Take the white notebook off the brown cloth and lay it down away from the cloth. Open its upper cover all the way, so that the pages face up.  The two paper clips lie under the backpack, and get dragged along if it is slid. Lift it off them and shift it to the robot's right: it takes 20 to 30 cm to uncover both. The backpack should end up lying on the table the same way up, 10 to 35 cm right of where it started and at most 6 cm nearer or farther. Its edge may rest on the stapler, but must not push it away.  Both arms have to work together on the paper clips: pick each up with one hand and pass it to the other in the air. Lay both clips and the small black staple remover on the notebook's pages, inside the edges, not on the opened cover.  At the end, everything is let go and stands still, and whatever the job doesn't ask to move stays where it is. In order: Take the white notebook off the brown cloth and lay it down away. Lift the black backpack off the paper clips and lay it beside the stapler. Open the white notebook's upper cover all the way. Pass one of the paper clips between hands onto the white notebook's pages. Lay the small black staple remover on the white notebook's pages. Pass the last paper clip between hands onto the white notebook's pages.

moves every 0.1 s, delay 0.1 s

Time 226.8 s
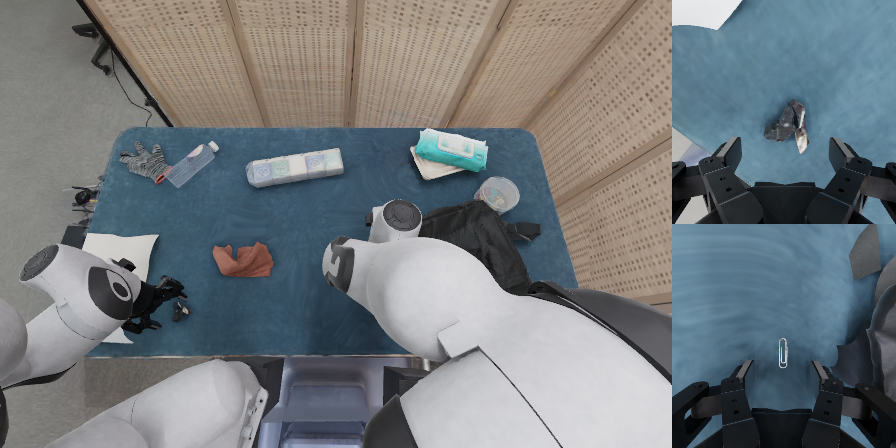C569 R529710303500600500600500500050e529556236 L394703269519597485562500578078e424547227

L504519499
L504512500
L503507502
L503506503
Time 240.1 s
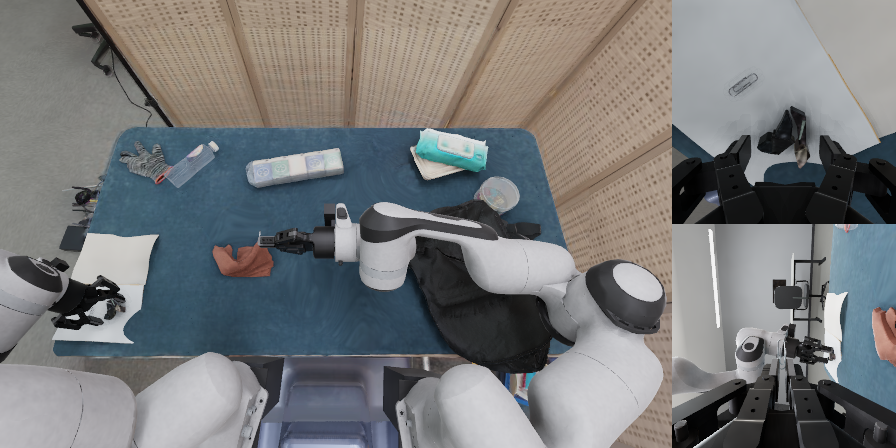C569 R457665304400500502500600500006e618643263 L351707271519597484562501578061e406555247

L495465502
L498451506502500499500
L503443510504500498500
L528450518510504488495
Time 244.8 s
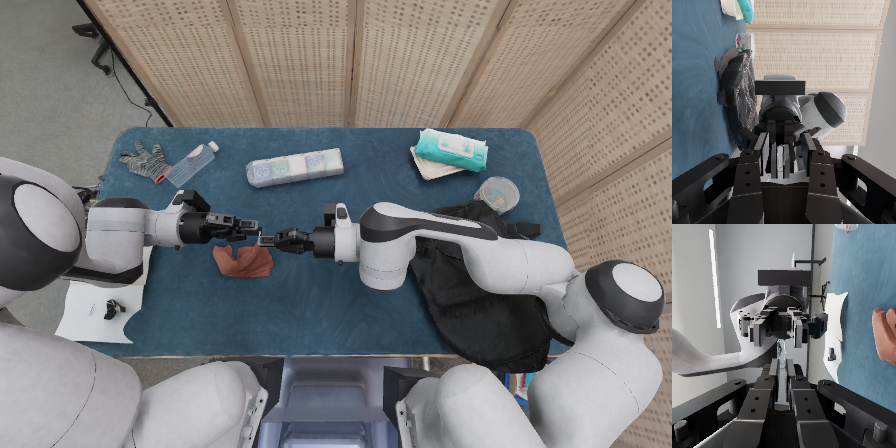C569 R457665304400500502500600500006e618643263 L454664312600496497496400501031e412561264

L503504497500499504500
L502504498500499503500
L502504498500499503500
L502504498
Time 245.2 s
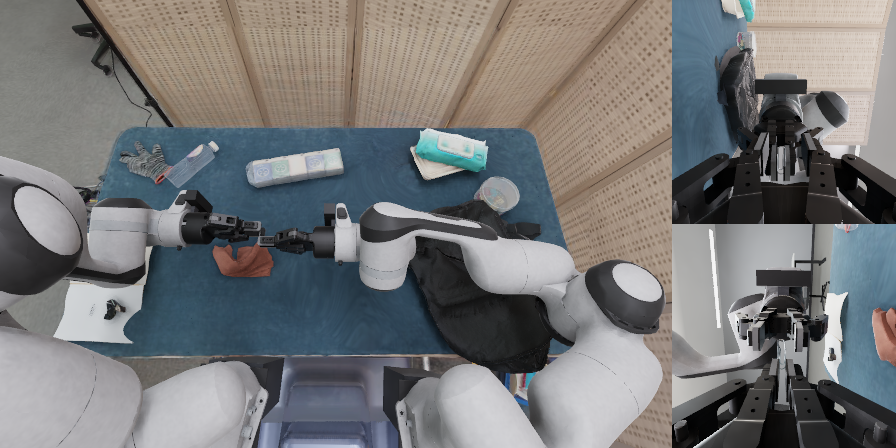C569 R457665304400500502500600500006e618643263 L455664311600498497498400501031e413561263

L502503498
L502501499
hold
hold
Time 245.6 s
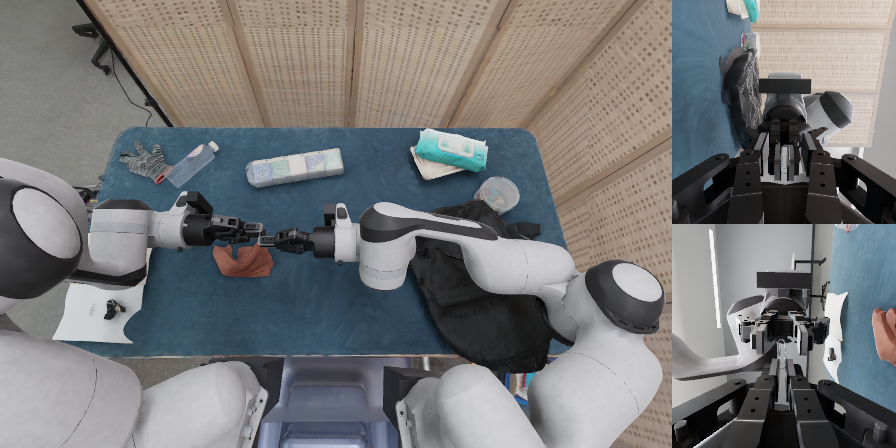C569 R457665304400500502500600500006e618643263 L456665311600499497500400501031e414560263

hold
hold
L499501500500500500469
L499501500500500500469
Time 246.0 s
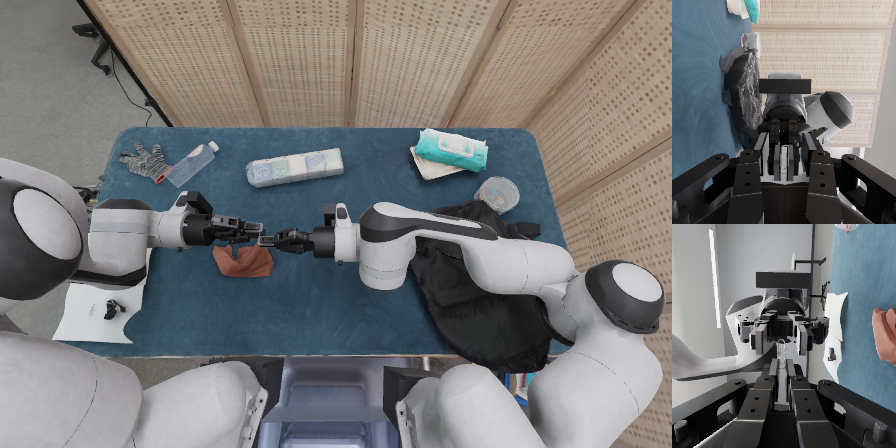C569 R457665304400500502500600500006e618643263 L456665311600500497500400501030e414560262

L500500500500500500472
L500500500500500500488
L500500500500500499494
L500500500500500499494
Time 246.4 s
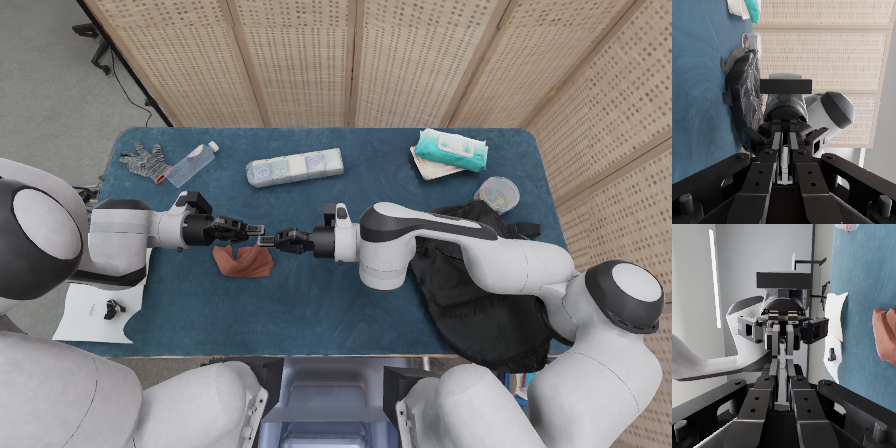C569 R457665304400500502500600500006e618643263 L455665311600500497500400501006e414560262

L500500500500500499494
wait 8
R499500500501500499516
R499500500501500499516
R499500500501500499516
R500500500500500500506
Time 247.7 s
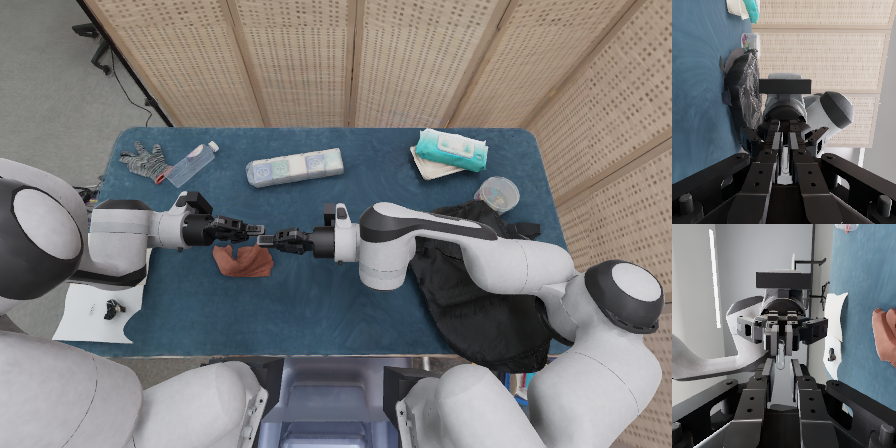C569 R456665304400500502500600500019e618644264 L456665311600500497500400501006e414560263

hold
hold
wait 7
R519497500500500500514 L479500501
R538494500500500500514 L460500501
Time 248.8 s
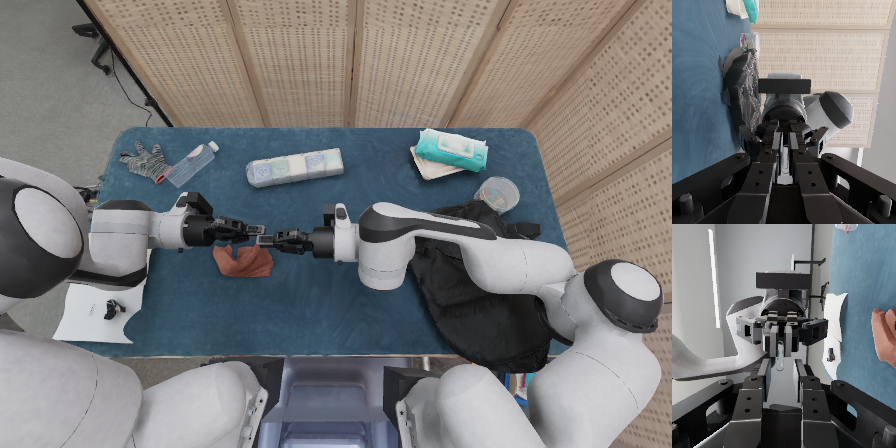C569 R456665304400500502500600500022e619643263 L455665311600499498499400501006e413560263

R556492499500500500528 L437507493500501509494
R568492493500499499516 L422514483500502517494
R554498486500497497514 L415520475499503525494
R535503481499496495500 L415523472499502531494
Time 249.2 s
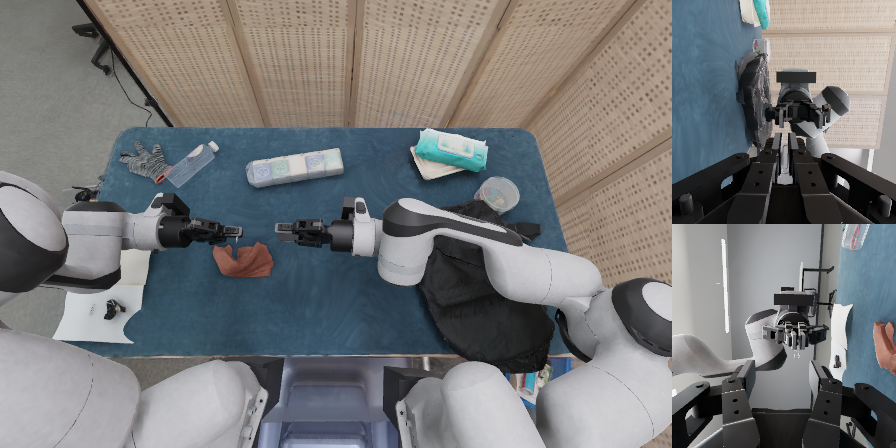C569 R469661309400495506495600502049e625640254 L439668310600507499507400500006e410560261

R514507479498495494500 L417522471499503535494
R501508480498495494500e501467502 L419519471500503536494
R497507483498495495500e498471506 L419516471499502537494
R498506485498495496500 L418516471499501536494
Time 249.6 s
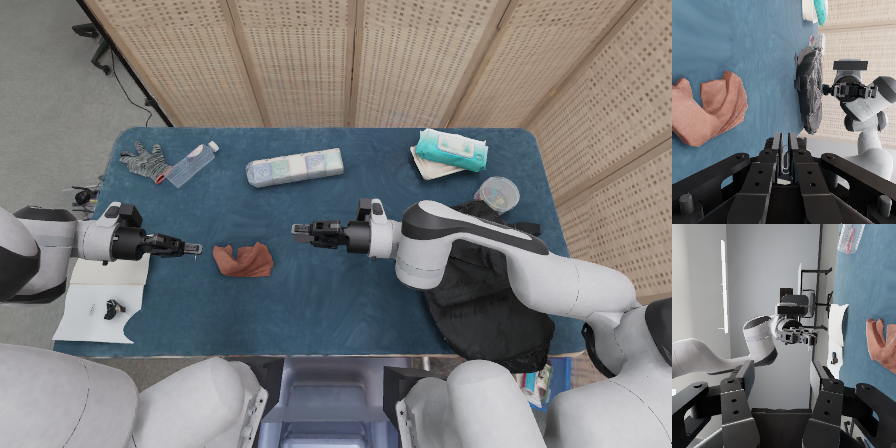C569 R475661307400497506497600500050e630634247 L409678301591542498542409499006e408558254

R500505489500496496500 L417516470499501536494
R502504493501498496500 L417516470499501536494
R502503497501499497500 L417517470498500536494
R502501499e499486502 L418517470499500536494
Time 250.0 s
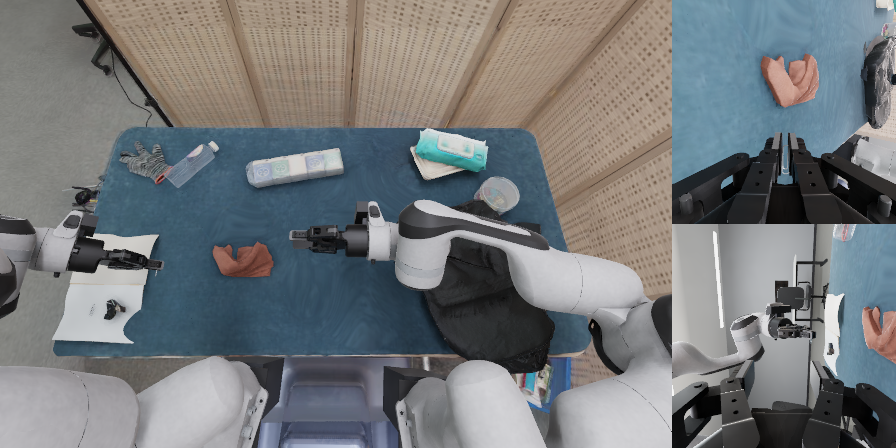C569 R475662304400501502501600500050e630629249 L383685293571571498571429498006e409555248

Re499490502 L419517470499500535494
L420516469499500535494
R499500502 L421516469500500535494
R499499503 L421515469500500535494
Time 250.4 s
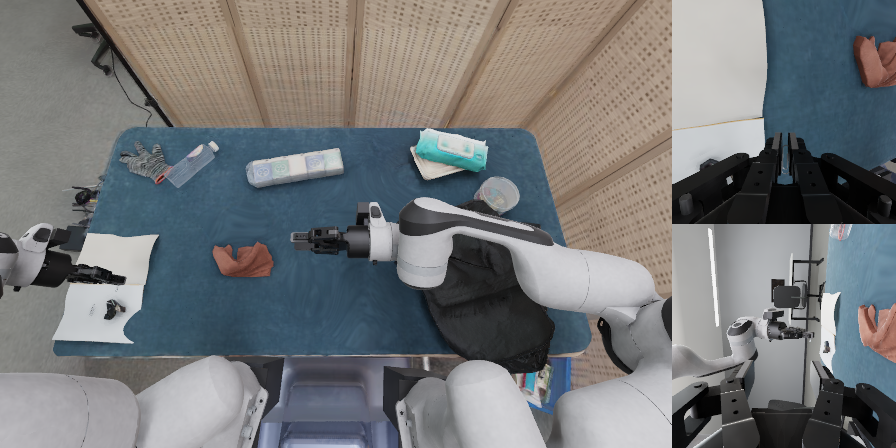C569 R475663303400502502502600501050e630625249 L356692285542591498591458498006e408554246

R499499503 L421515470500500534494
R499499503 L421516470500500534494
R499499504e498496503 L438521476500501527494
R499499504e498495504 L455528482499502519494
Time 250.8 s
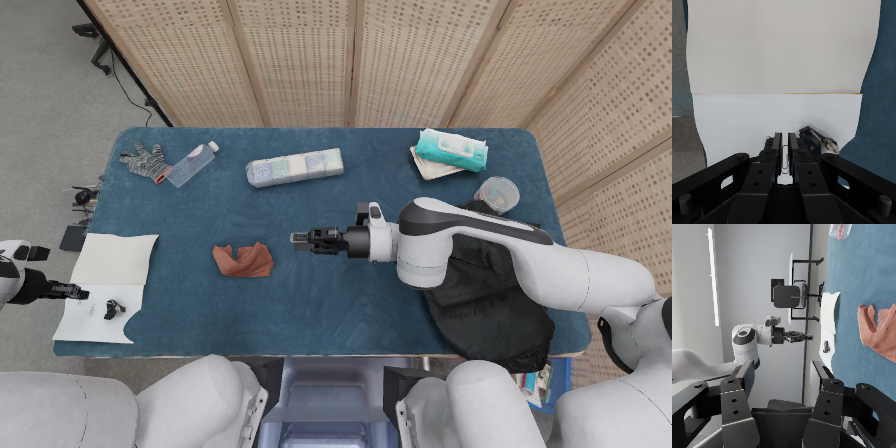C569 R475663303400501502501600500050e630625249 L335696278514599500599486499006e407555246

R499499504 L476533490498502511494
R500500503 L488536497499501506494
L494526503500501504494
L495515505501501503494
